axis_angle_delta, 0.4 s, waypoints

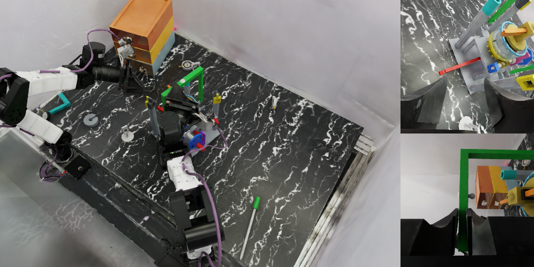R 325 23 291, 94 35 1, 1 1 -100, 14. L 333 204 160, 66 -68 -33, -49 -72 50, 60. Camera -167 -423 1105, 42 31 -85, 60 -80 1

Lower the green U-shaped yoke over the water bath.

right position: 0.0 0.1 -1.4; rotation: -0.46 0.54 -0.70 0.7; gripper: 0.0
left position: 0.0 0.0 0.0; rotation: -0.27 -0.58 -0.77 0.1; gripper: 6.0
